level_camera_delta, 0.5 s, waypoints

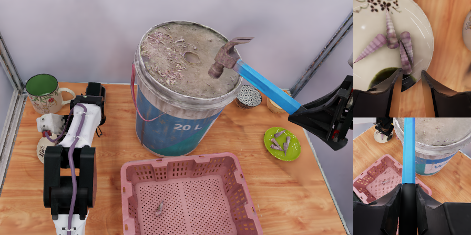R 308 392 316, -75 35 56, 61 6 79, 21. L -220 827 478, -65 75 8, -29 -34 90, 31. Camera 867, 13 81 57, 99 -16 0

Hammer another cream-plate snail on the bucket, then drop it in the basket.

R500500500500500500479 L501513498497499499486
